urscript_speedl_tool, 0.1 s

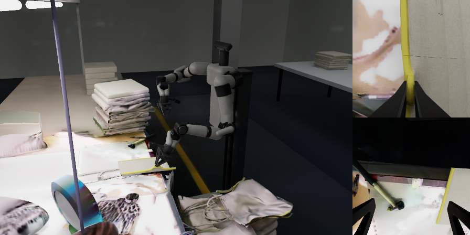R -82 699 1975, -2 100 -1, 30 -1 -95, 89. L -107 835 1526, -55 83 -8, -24 -6 97, 9. Camera 942, 0 34 94, 100 0 0

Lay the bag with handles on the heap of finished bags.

speedl(in_tool([0.000, 0.000, 0.000, 0.00, 0.00, 0.00]), a=5) # right
rq_move(3) # right
speedl(in_tool([-0.011, -0.020, -0.022, 0.00, 0.00, 0.00]), a=5) # left
rq_move(255) # left
